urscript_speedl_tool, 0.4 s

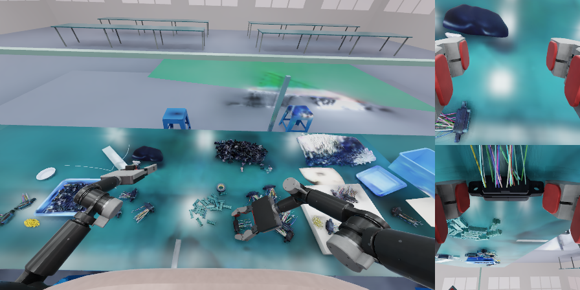R 125 912 272, -62 78 -5, 5 -2 -100, 86. L -422 734 541, -1 66 75, 100 -1 2, 106. Base. Camera 934, 2 70 71, 100 -2 0

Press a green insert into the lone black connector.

speedl(in_tool([-0.019, 0.005, -0.022, 0.00, -0.01, 0.00]), a=5) # right
rq_move(59) # right
speedl(in_tool([0.010, 0.005, -0.004, -0.01, 0.00, 0.02]), a=5) # left
rq_move(0) # left
set_base([0.000, 0.000, 0.000])
